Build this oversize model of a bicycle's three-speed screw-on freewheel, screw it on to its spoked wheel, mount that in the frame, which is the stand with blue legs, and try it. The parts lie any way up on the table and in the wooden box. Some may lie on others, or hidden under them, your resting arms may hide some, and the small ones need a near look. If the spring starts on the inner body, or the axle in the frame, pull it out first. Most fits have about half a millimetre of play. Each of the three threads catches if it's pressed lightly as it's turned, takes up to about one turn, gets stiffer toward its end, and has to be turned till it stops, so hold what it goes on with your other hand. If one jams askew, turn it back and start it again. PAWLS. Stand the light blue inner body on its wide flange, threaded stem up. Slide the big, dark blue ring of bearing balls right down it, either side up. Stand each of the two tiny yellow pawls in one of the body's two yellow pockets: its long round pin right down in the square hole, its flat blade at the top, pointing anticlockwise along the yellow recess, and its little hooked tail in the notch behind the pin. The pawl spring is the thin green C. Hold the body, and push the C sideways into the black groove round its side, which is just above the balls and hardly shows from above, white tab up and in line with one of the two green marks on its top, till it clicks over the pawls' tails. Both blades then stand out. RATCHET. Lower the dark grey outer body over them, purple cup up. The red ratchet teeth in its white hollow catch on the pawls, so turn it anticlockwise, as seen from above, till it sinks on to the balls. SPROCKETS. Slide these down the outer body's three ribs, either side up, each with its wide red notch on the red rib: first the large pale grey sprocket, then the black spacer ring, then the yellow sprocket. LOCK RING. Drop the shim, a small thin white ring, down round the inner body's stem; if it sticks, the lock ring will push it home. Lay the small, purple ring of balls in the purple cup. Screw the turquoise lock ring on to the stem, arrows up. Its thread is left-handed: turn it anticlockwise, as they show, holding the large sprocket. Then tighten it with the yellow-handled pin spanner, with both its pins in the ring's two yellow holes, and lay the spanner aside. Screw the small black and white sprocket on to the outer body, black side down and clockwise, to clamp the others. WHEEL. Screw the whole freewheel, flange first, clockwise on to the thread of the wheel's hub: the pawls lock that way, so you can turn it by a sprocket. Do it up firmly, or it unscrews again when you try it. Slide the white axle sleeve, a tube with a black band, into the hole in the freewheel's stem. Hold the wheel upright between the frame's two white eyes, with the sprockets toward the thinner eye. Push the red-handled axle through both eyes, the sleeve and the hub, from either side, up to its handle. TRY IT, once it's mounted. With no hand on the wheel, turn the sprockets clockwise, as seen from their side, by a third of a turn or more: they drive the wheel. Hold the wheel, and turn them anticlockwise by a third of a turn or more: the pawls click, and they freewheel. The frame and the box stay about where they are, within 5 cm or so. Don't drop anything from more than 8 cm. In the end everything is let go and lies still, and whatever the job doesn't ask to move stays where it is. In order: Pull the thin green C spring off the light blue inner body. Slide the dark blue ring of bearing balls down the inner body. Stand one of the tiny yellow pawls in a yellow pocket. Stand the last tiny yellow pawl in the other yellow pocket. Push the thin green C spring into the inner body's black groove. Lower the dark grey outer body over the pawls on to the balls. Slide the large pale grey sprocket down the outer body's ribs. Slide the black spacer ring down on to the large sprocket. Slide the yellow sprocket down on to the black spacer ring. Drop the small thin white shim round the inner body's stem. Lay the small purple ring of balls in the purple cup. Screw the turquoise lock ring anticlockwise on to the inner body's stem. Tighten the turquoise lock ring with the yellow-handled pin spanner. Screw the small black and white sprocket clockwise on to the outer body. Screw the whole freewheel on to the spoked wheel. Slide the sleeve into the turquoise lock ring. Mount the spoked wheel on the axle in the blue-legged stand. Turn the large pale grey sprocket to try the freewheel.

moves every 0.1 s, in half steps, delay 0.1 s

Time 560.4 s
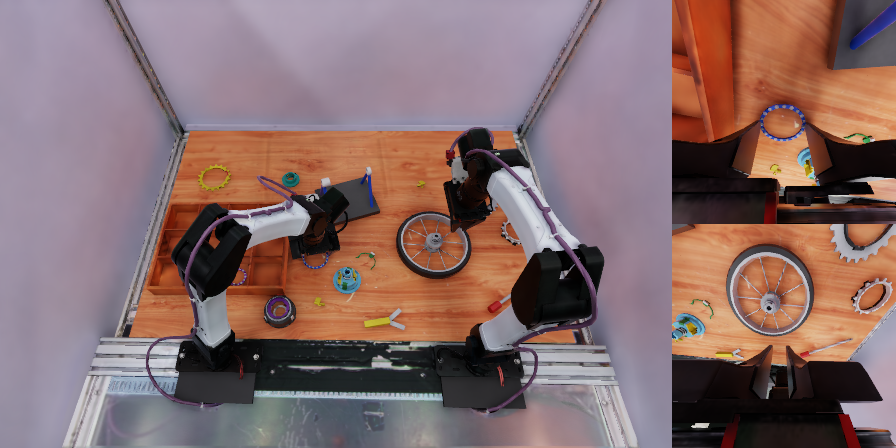C559 R571699365496597523599501513022 L482732364490595531597502524073

L509402495
L520384493503502498490
L542386470505506496490
L560394447503510498490
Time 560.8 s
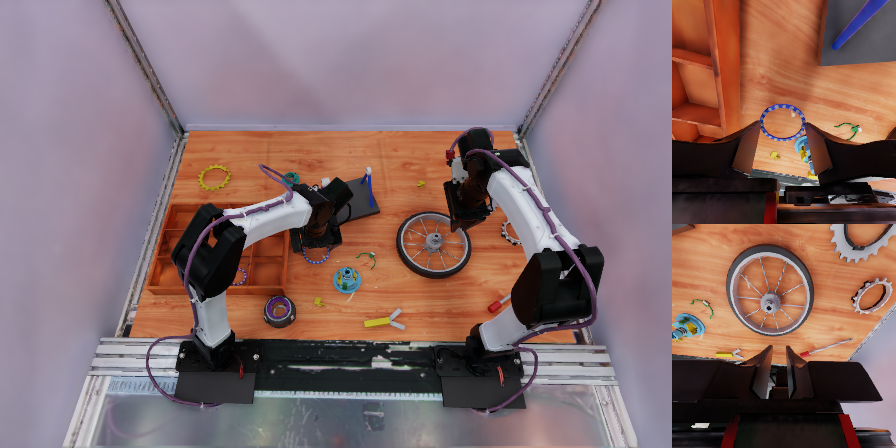C559 R571699365496597523599501513022 L484723364489595529597504523073

L570424436503510498490
L568448438503508500490
L552470450501504502490
L540494464
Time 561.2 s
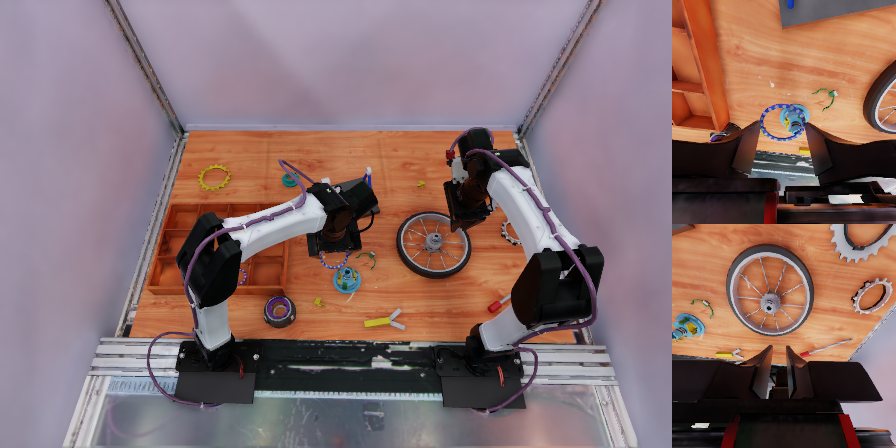C559 R571699365496597523599501513022 L497713355494595530599502515073

L533508474504500502490
L527514482
L526510488506500501490
L517504499507498500490
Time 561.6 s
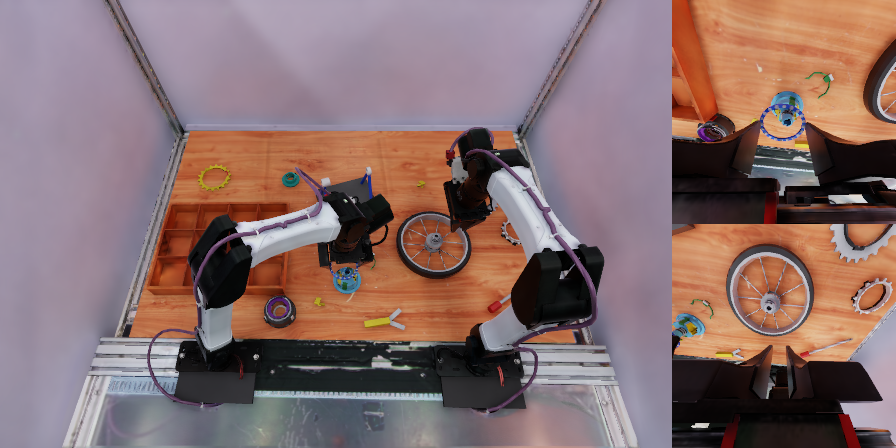C559 R571699365496597523599501513022 L502715349493596529599503513073

L510506507507498500490
L507506512509498498490
L508508514510498497490
L507514512509500498490
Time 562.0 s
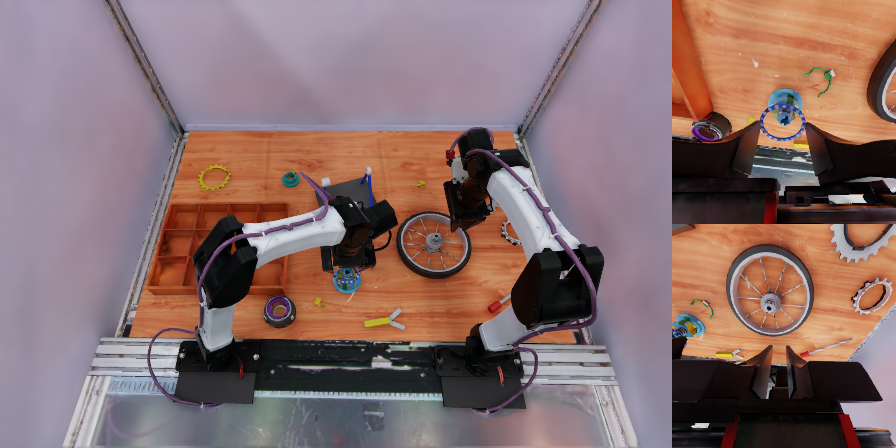C559 R571699365496597523599501513022 L503716347492596528599504513073

L504518512509500498490
L503520510507500500490
L504514512509500498490
L506508511509500498490
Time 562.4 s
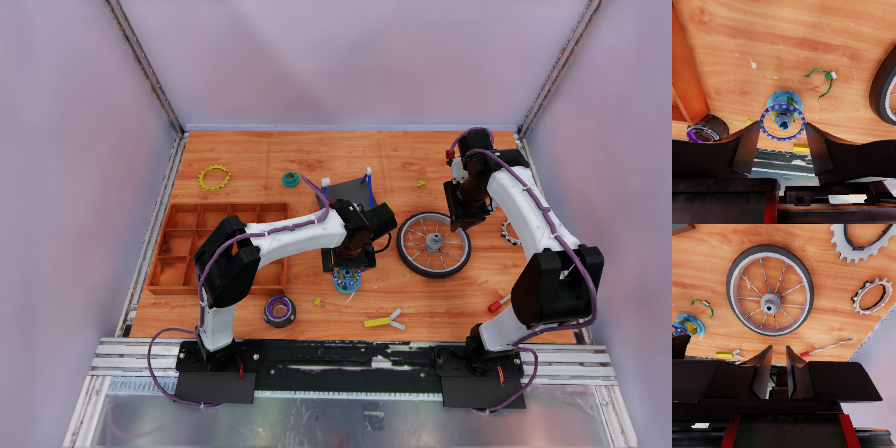C559 R571699365496597523599501513022 L504719347492596528599504514073

L504504512509500498490
L503500510509500498490
L503500510507500500490
L503500510507500500490
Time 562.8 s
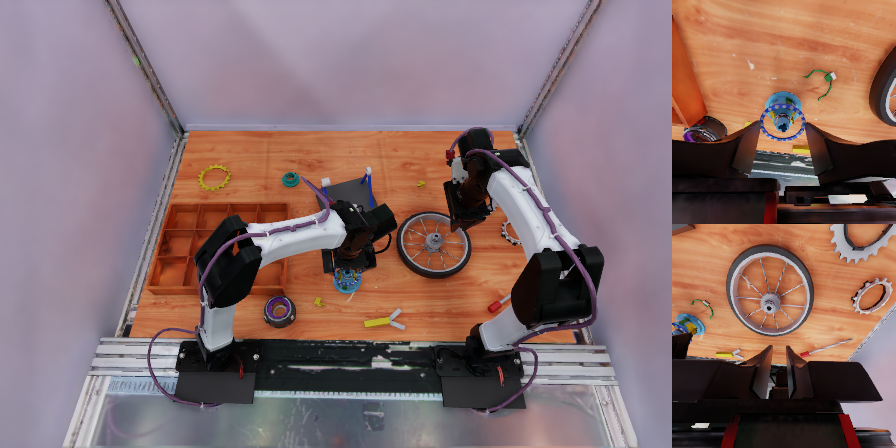C559 R571699365496597523599501513022 L504720348493595529599503514073

L502498509507500500490
L500498507
hold
hold
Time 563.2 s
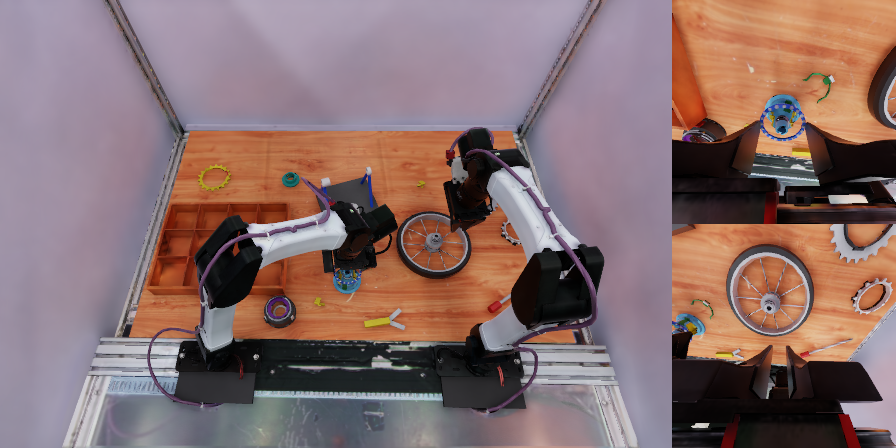C559 R571699365496597523599501513022 L504720349493595531599503514073

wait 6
L501500494
L501500492497500500490
L501504489
L503506488
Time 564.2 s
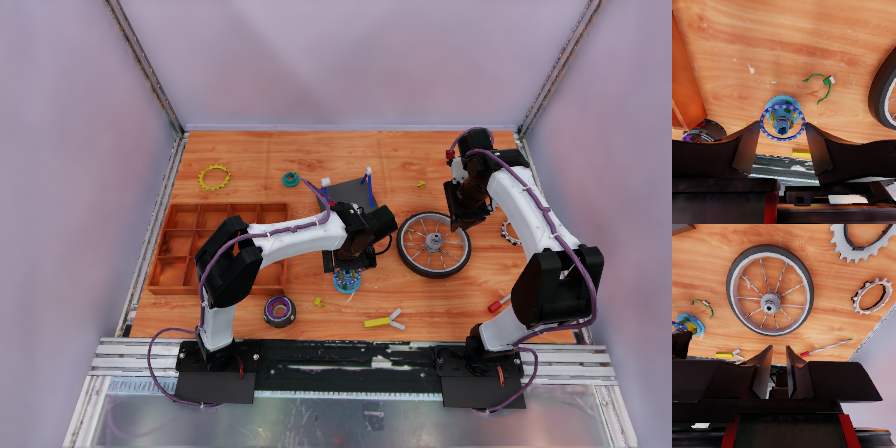C559 R571699365496597523599501513022 L504720349492594532599503514073

L501514489
L501522492
L504524495
L506524498
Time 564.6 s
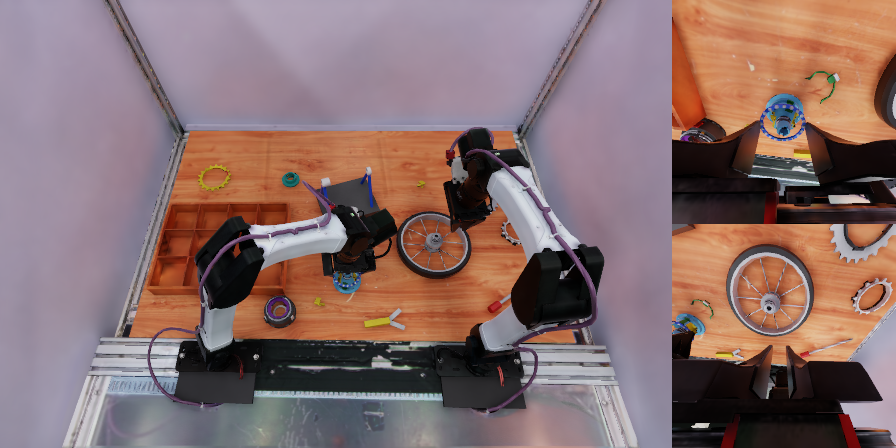C559 R571699365496597523599501513022 L503722347492595531599504514073

L507520500
L507522500
L506524498
L506526498
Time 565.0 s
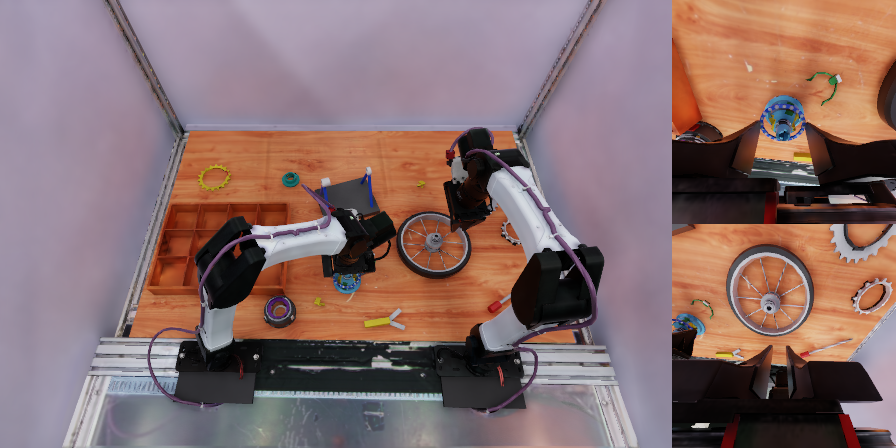C559 R571699365496597523599501513022 L504724347493594532599503514073

L505522496
L505520496
L503516498
L502516496
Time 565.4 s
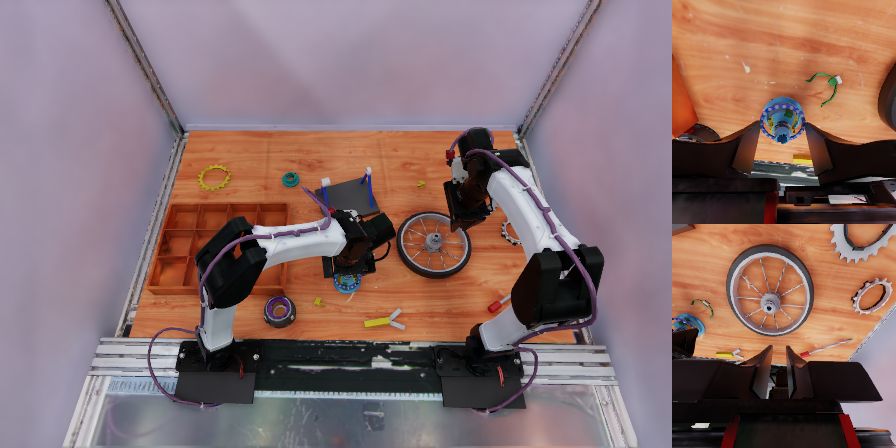C559 R571699365496597523599501513022 L504726348493594532599502514073

L502516496
L502516496
L501514494
L502508496
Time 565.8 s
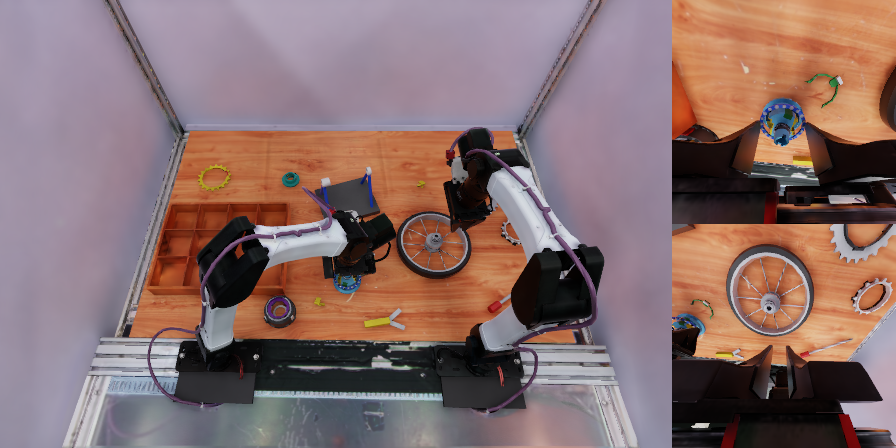C559 R571699365496597523599501513022 L504727348493594532599503514073

L502502496
hold
hold
hold
L502500496496500501490
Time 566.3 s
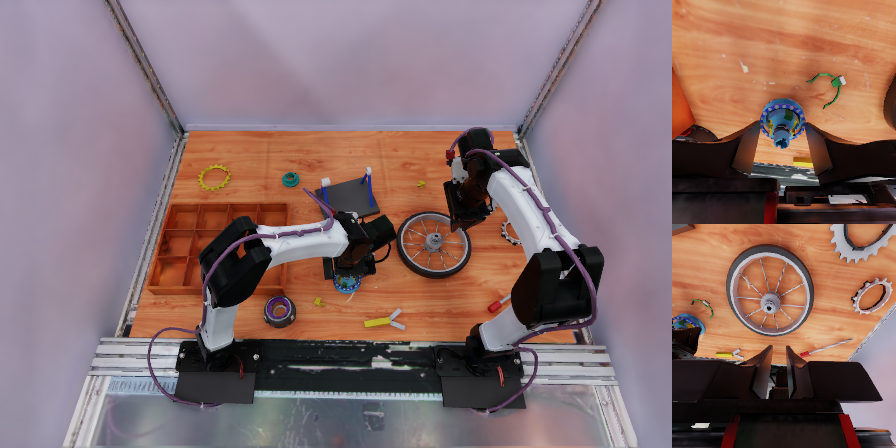C559 R571699365496597523599501513022 L504728347492595531599503514073

L500502497
L500504497
L500502500
L501502502
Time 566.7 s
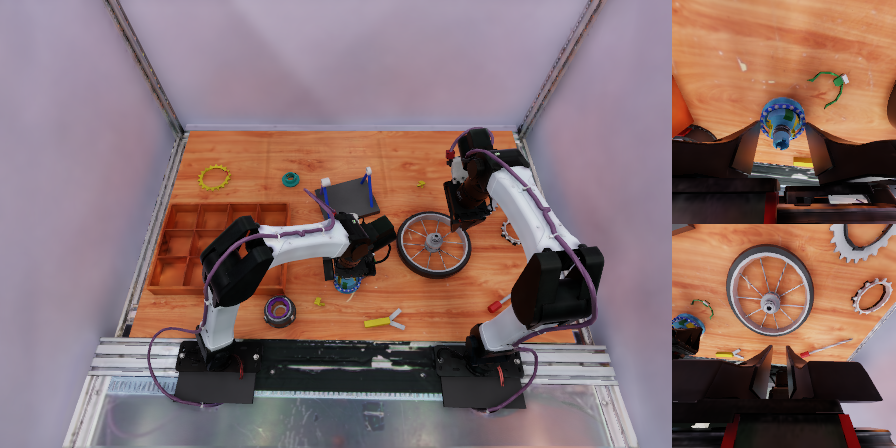C559 R571699365496597523599501513022 L504729347492595530599504514073

L500504503
L500506503
L500510503
L500514503
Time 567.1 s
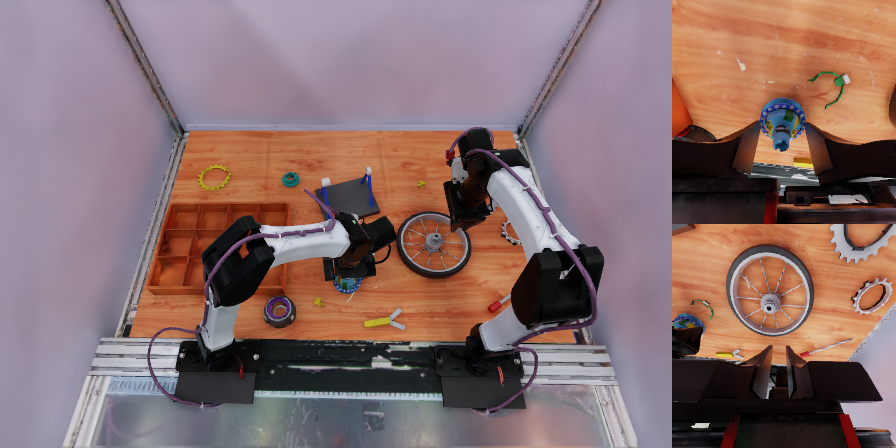C559 R571699365496597523599501513022 L504729347492595530599504514073

L498512501
L498510501
L497508500
L497506500
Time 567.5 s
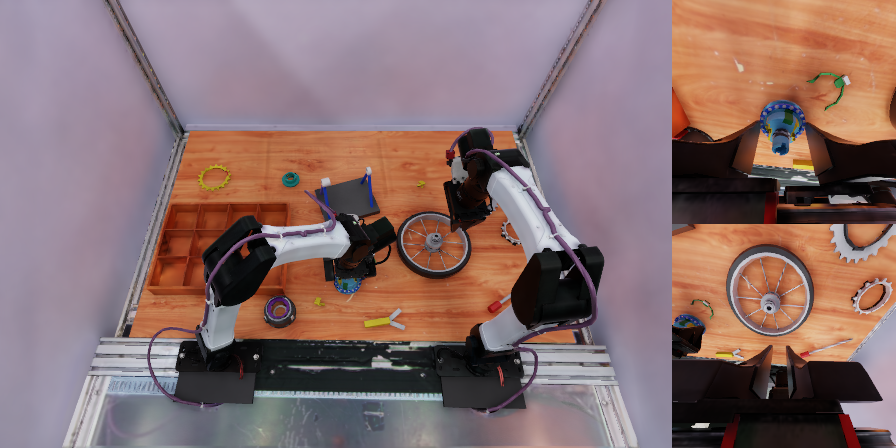C559 R571699365496597523599501513022 L504730347492595530599504514073

L498504501
L498504501
hold
hold
hold
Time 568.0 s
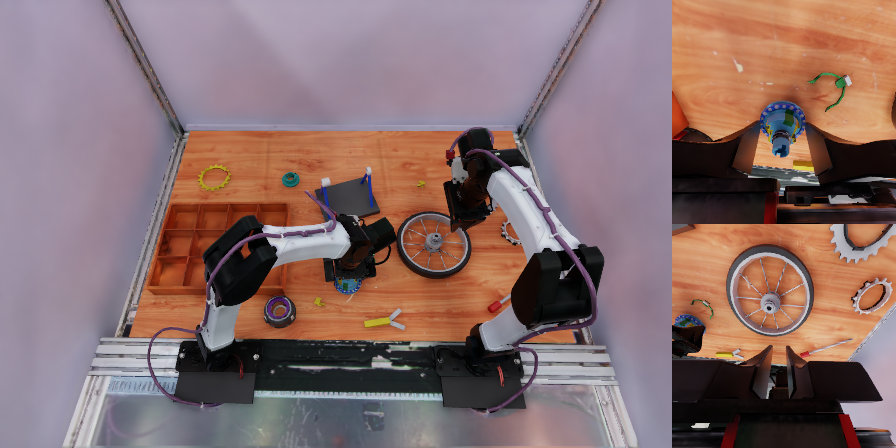C559 R571699365496597523599501513022 L504731347492595530599504514073

hold
hold
L498500501500500500514
L498500501500500500510
L498500501500500500509
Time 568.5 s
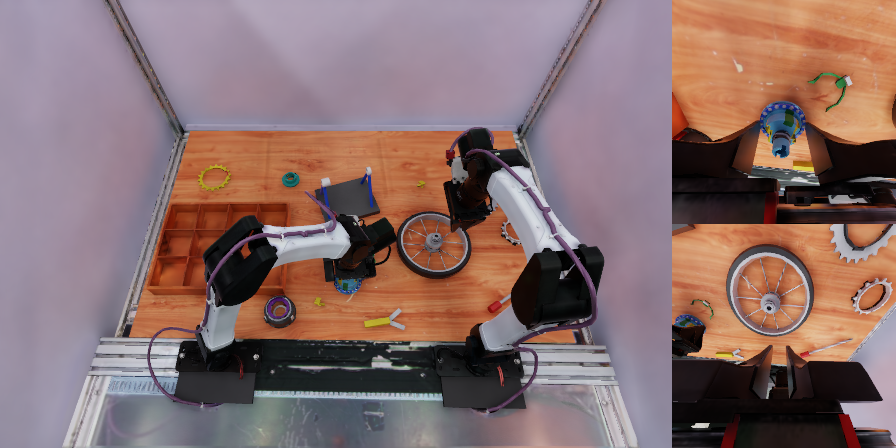C559 R571699365496597523599501513022 L504731347492595530599504514078

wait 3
L498458501
L498420501
L495388496502506499500
L490368493502510496500
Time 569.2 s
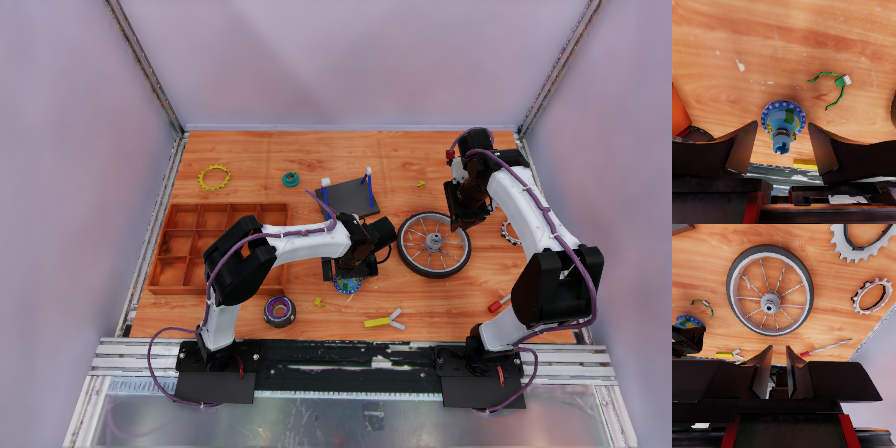C559 R571699365496597523599501513022 L505728347492595529599505514083

L465386474502526496478
L443410458502540499478
L430448445500552500467
L425480439500560503481
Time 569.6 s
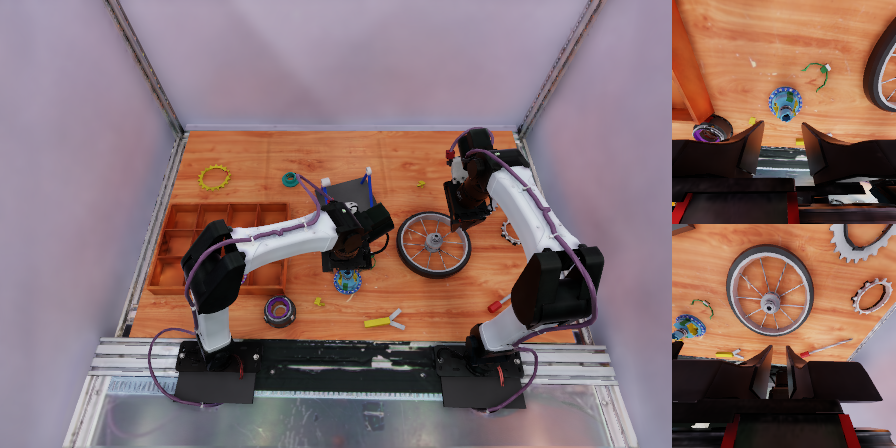C559 R571699365496597523599501513022 L501714345498595532600500505059

L438506442501560502481
L460516455502556496492
L478516469504550492495
L496504485505536491500
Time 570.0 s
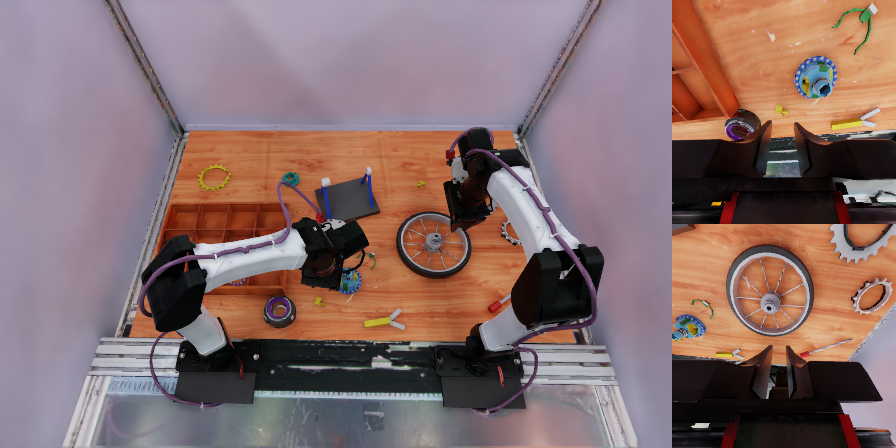C559 R571699365496597523599501513022 L488717335501596528598505481038

L508504494507526490500
L514506499507520490500
L514510499505516491500
L512508499505514491500
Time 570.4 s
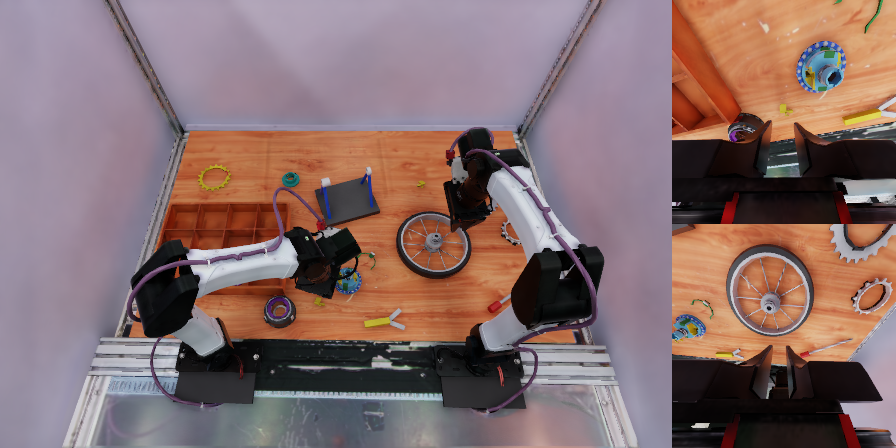C559 R571699365496597523599501513022 L486721333505596528596504471037

L513504500505512491500
L513502500505510491500
L513502500505510491500
L514500499505510491500
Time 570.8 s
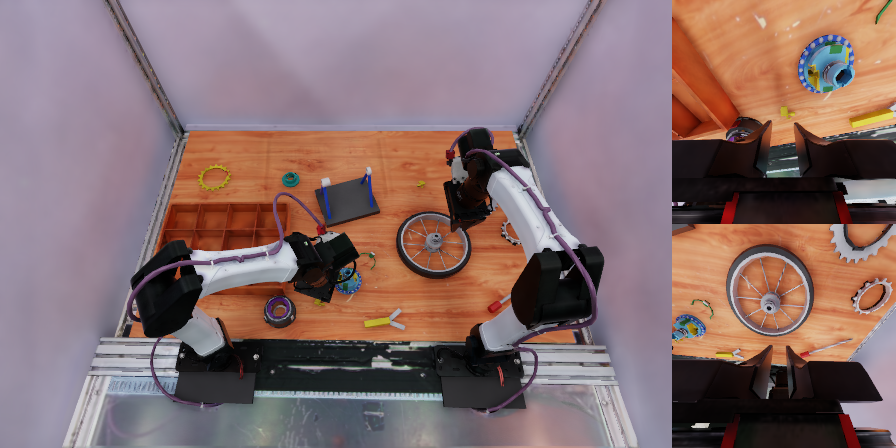C559 R571699365496597523599501513022 L486724333506596528595504469037

L513496500504510492500
L516490501504508492500
L515486503504508492500
L514486502504506492500
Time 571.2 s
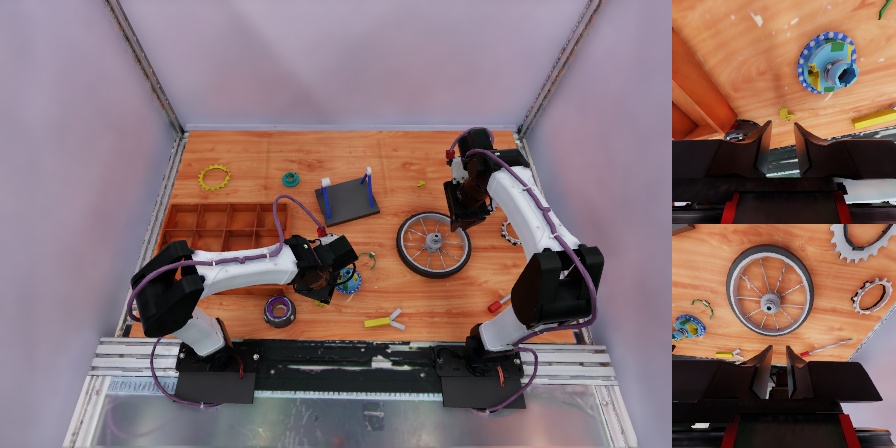C559 R571699365496597523599501513022 L486725332507596529594503467037

L511486501504506492500
L511486501502506493500
L508488501504506495500
L507492500502504496500
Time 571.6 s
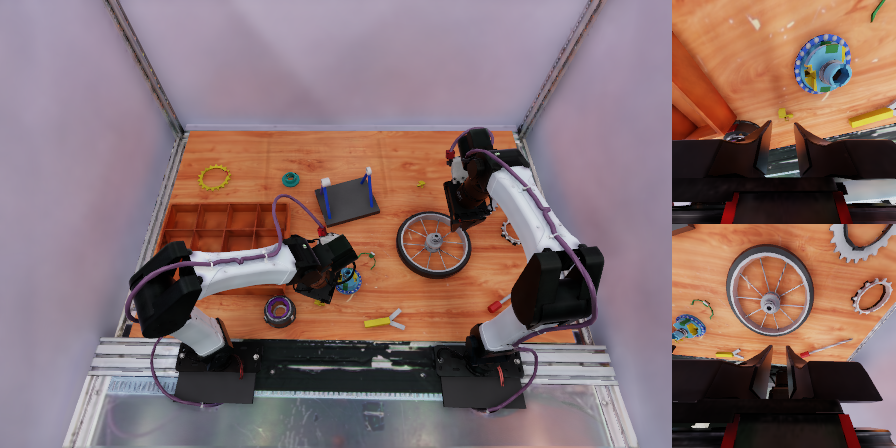C559 R571699365496597523599501513022 L487725333509595529594501466037

L506496501
L503498500
hold
hold
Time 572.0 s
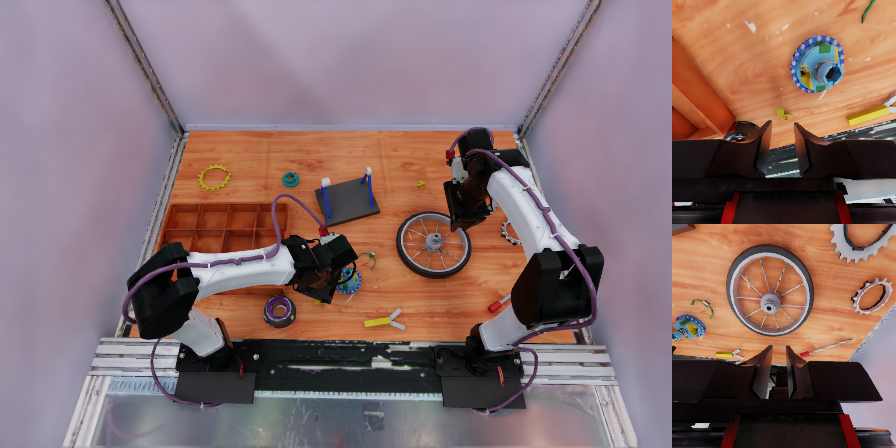C559 R571699365496597523599501513022 L487724333511595530593500465037

hold
L504502499500508500500
L507504500503516500500
L512506499503524500500
L512510496501528502500
L508510497501522502500
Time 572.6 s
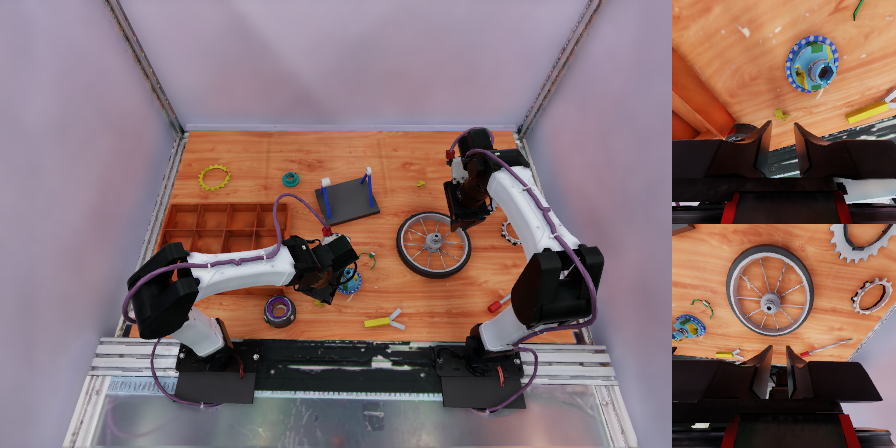C559 R571699365496597523599501513022 L489724333513595530591500458037

L503510498500514503500
L499510498500508503500
L498508497
L498508497
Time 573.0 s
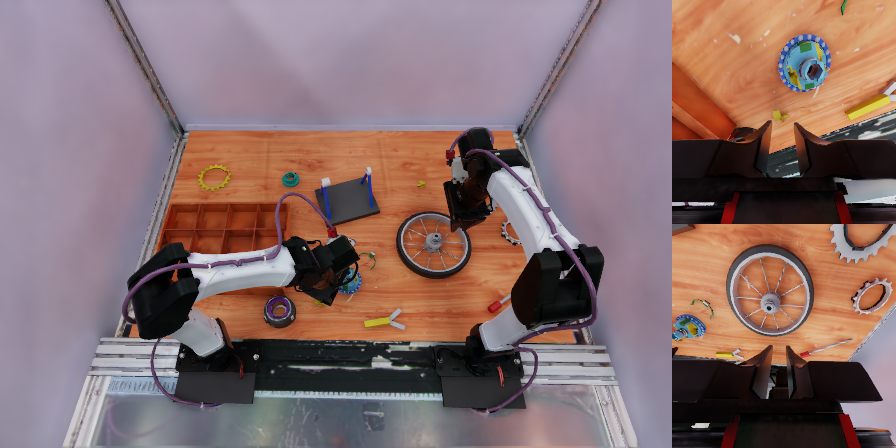C559 R571699365496597523599501513022 L490724333516594529588500452037

L498508497
L496508498
L497508500
L499506498
